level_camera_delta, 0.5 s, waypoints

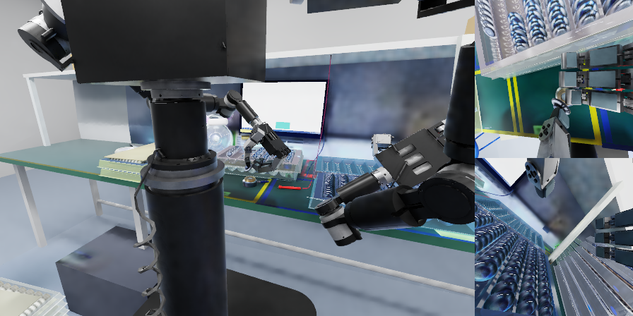R 476 148 617, 37 35 86, -92 0 40, 114, tips -112 -40 144, -161 -174 131, -137 -196 130, -109 -215 123. L 53 280 830, -65 72 24, 76 61 24, 7, tips -110 72 126, -92 91 116, -62 99 113, -41 120 109. Camera 353, 0 28 96, 100 1 0

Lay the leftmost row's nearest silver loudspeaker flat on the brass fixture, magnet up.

R498499500500500500500t500500500i501501500m501501501r500501500 L504522500500500498499t499500500i500501501m500500500r500501500
